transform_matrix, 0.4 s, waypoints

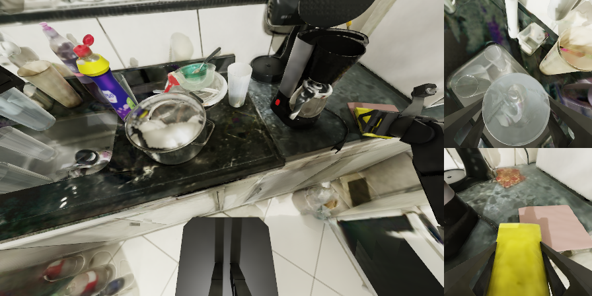R 537 -478 224, 82 -13 -56, -16 -99 0, 73. L 539 647 310, 27 51 -82, 89 -46 1, 83. Base. Camera 217 24 579, 51 0 -86, 0 -100 0
right matrix: 0.556 -0.156 0.817 0.537 -0.089 -0.988 -0.127 -0.478 0.826 -0.002 -0.563 0.224; gripper: 0.073
left matrix: 0.369 0.890 0.269 0.539 0.732 -0.456 0.506 0.647 0.573 0.010 -0.820 0.310; gripper: 0.083
base: 0.000 0.000 0.000

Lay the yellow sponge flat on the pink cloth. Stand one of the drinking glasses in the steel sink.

right matrix: 0.558 -0.145 0.817 0.586 -0.082 -0.989 -0.119 -0.542 0.826 -0.001 -0.564 0.219; gripper: 0.066
left matrix: 0.293 0.930 0.224 0.527 0.761 -0.368 0.534 0.706 0.579 0.014 -0.815 0.264; gripper: 0.070
